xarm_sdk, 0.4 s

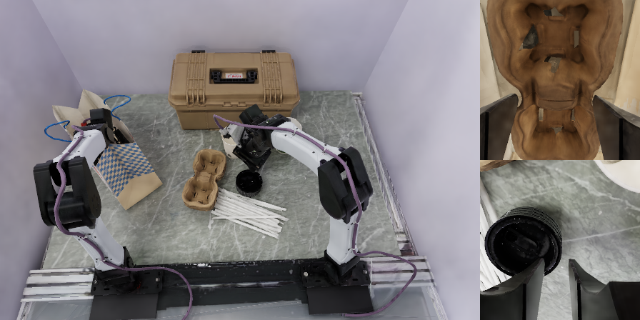R 337 -79 88, 19 28 -94, 84 -55 0, 27. L 371 379 59, 31 23 -92, 64 -77 2, 78. Camera -163 -3 953, 52 -3 -86, -4 -100 1
right.set_servo_cartesian([337.0, -79.5, 88.5, 179.9, -20.0, 56.8])
right.set_gripper_position(260)
left.set_servo_cartesian([371.3, 379.1, 59.5, 178.9, -22.9, 40.1])
left.set_gripper_position(749)

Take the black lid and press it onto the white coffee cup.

right.set_servo_cartesian([337.1, -84.8, 55.4, 180.2, -19.2, 56.7])
right.set_gripper_position(270)
left.set_servo_cartesian([371.0, 379.6, 101.9, 179.0, -22.7, 40.0])
left.set_gripper_position(758)
